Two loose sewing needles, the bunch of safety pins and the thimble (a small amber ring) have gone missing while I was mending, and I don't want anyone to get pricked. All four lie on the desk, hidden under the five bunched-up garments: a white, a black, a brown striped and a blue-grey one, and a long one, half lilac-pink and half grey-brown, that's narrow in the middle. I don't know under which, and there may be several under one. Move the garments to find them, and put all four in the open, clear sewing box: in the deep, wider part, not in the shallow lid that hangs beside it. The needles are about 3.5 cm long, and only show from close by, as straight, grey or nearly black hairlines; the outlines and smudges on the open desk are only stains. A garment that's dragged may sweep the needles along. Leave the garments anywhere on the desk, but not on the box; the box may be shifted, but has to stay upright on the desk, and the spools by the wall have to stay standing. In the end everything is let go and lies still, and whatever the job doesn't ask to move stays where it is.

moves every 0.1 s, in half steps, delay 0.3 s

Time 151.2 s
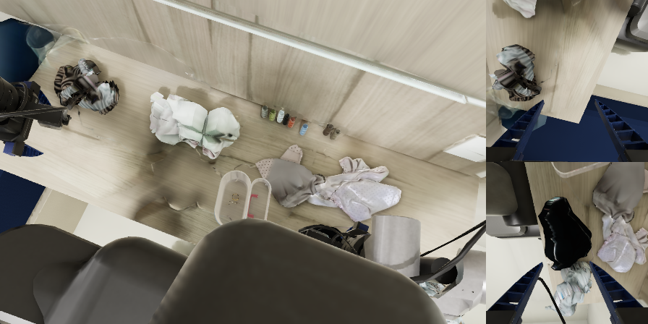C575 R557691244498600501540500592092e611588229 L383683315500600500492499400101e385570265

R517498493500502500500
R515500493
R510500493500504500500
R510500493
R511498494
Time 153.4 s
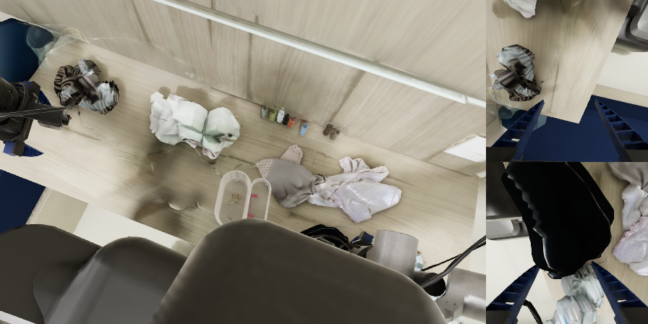C575 R564711240500600501545499589101e613602221 L383683315500600500492499400101e385570265

R499512496498500501460e498516488
R496502499501502502460
R499500503500500500460
R501500502500500500460
R501500502500500500460
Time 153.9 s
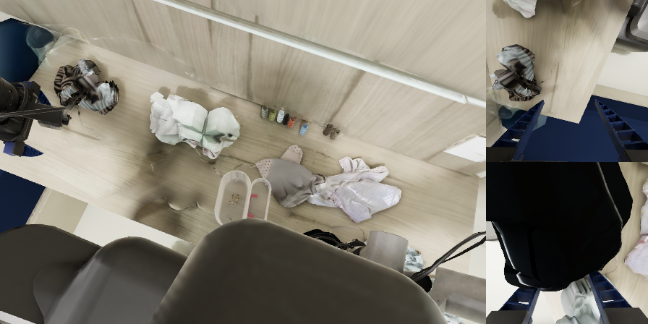C575 R564719240500600500545500589060e611608221 L383683315500600500492499400101e385570265

R501500504500500500460
R499470504
R499440504
R499418509
R500408513
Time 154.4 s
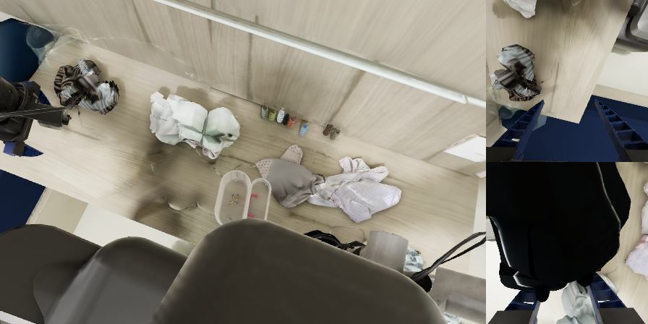C575 R564718240500600499546501589060e611607220 L383683315500600500492499400101e385570265

R500402521504500501460
R501402523504498501460
R503414522502498499460
R500426521
R500458515
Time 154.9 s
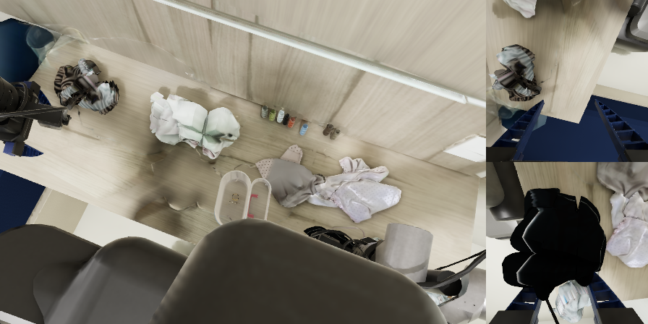C575 R563695241499600499546501589058e614594220 L383683315500600500492499400101e385570265

R501484508
hold
hold
hold
hold
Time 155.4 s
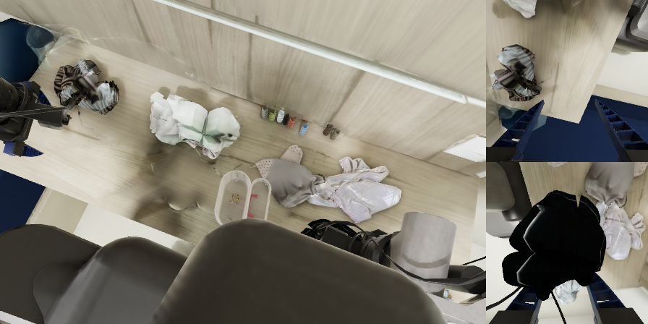C575 R563686244500600500546500589058e615587219 L383683315500600500492499400101e385570265

hold
hold
hold
hold
hold
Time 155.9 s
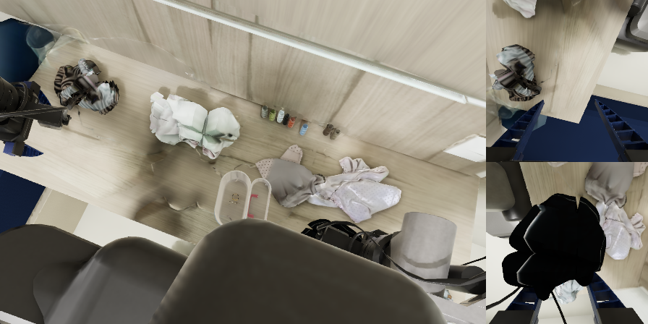C575 R563686244500600500545500589058e615586219 L383683315500600500492499400101e385570265

hold
R526490510
R551478521500498500490
R548480525
R546482525
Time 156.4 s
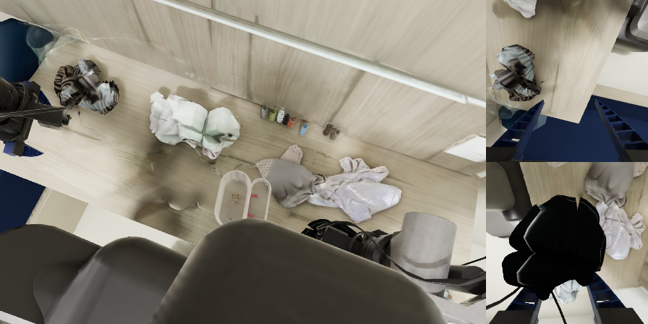C575 R564685244499600499544502590058e615585217 L383683315500600500492499400101e385570265

R555482526502498499490
R570478534
R569484532502500499490
R570488534
R572492534502500499490
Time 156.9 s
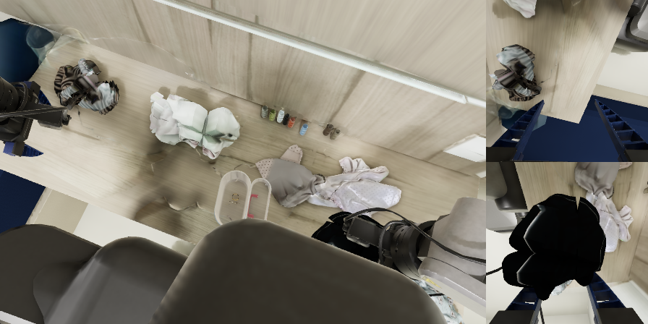C575 R577680249500600500542501591058e616578210 L383683315500600500492499400101e385570265

R572496534
R571500532500500500490
R571504530
R571506532501500497490
R569508530
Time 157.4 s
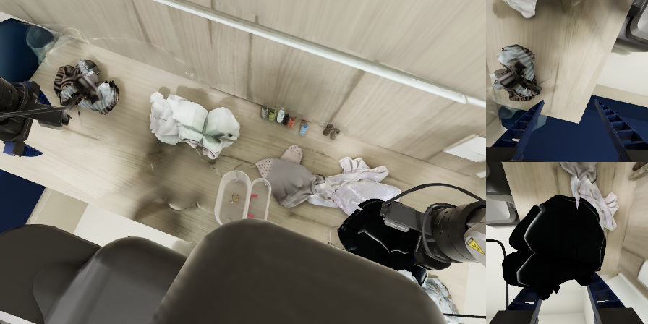C575 R594678257499600500540500592058e617575206 L383683315500600500492499400101e385570265

R568508529500500500490
R568508529
R571508530500500500490
R569508530
R567522527500500500490
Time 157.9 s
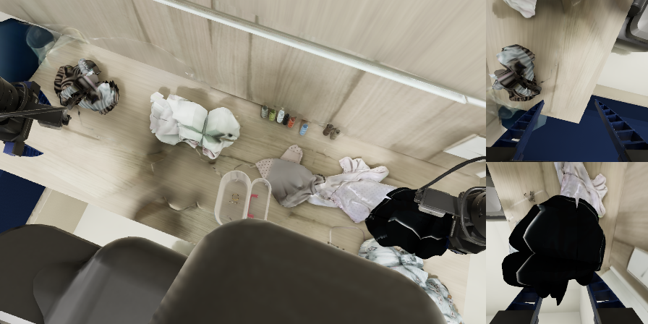C575 R611679264500600500538500592057e617577208 L383683315500600500492499400101e385570265

R562534524500498500490
R550534518e497540524
R535548512e497544522
R523558507
R515548501
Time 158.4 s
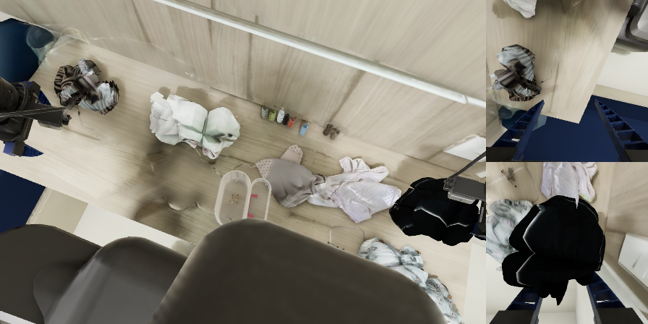C575 R627683271500600500535500594057e616582214 L383683315500600500492499400101e385570265

R510540499
R506540498
R504540494
R505532496
R503518497
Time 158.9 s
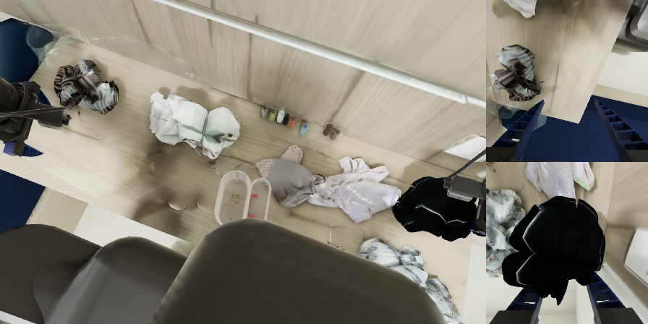C575 R632693273500600501536499593057e615590218 L383683315500600500492499400101e385570265

R501514497
R503516497
R503514495
R503512495500500500509
R503514497
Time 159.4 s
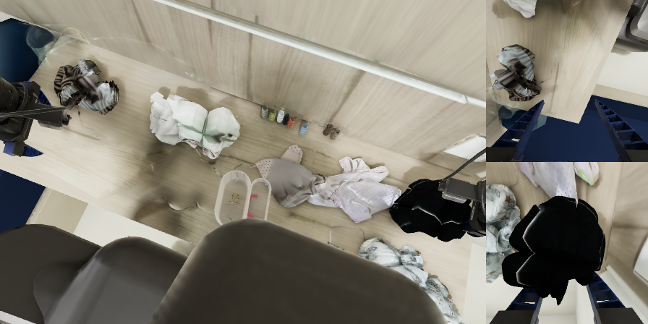C575 R633699273500600501536500593057e615593219 L383683315500600500492499400101e385570265

R501512496
R501514496498500501526
R501516497497500499526
R501514496497502499516
R499508496500502500521
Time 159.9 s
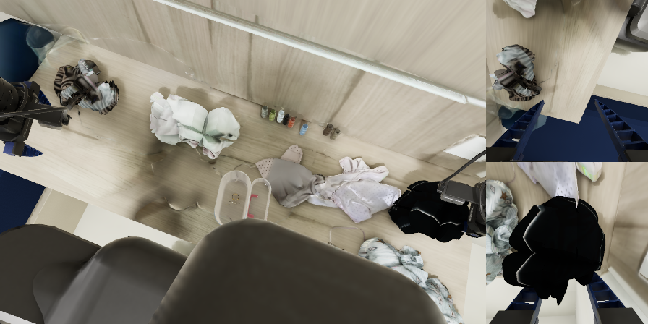C575 R633701273499600501536499593066e614595220 L383683315500600500492499400101e385570265

R501506496500500500519
R501504496500500500512
R501504496
R501504496
R501502496
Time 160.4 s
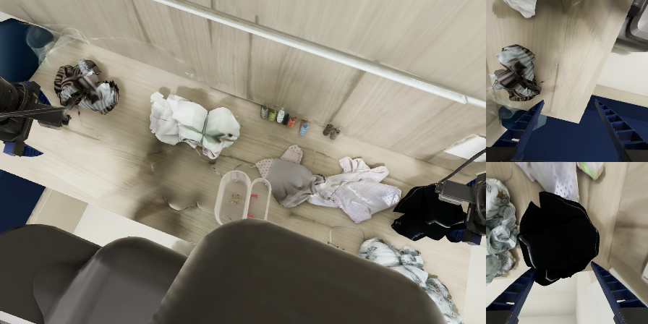C575 R633702273500600501536499593100e614596220 L383683315500600500492499400101e385570265

hold
hold
hold
hold
hold
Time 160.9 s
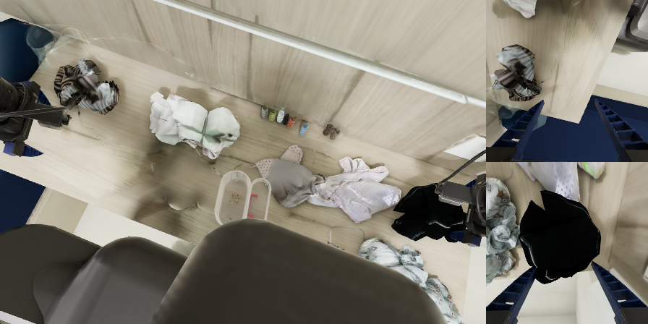C575 R634703272500600501536499593101e614595220 L383683315500600500492499400101e385570265

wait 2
R500468500
R500438500
R490412503
R475402502
R453434496503500501493
R436472491503500501493
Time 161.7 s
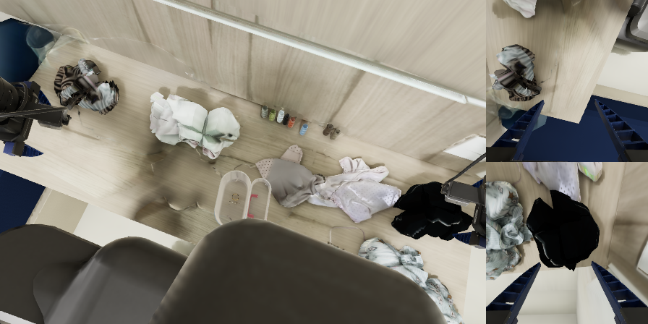C575 R633693271500600500537500593101e615590217 L383683315500600500492499400101e385570265

R428492485501500502495
R429496483501500502493
R429500483501500502493
R431504482
R431506482501500502493
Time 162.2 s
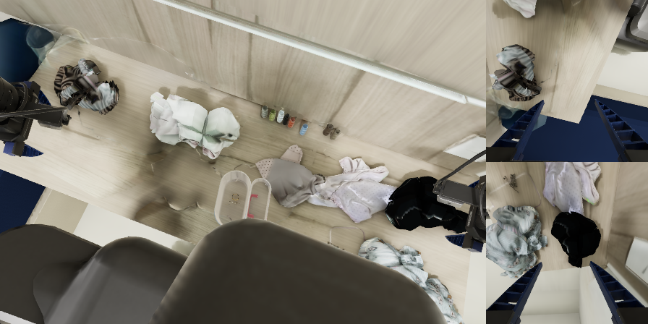C575 R620685268499600501539500592094e617582211 L383683315500600500492499400101e385570265

R429510483503500501493e501510491
R431512482501500502500e502514493
R428516479499500504493
R427518483501500504493
R427520483
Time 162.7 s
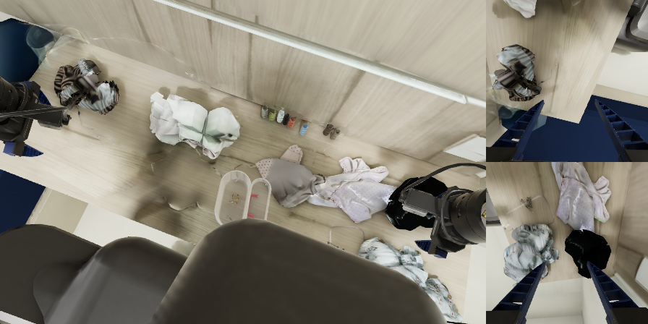C575 R603686264498600501541499591083e617582209 L383683315500600500492499400101e385570265

R426522480501500502493
R428522479501500502494
R428520479
R433528480499500504492
R433536480499500504492
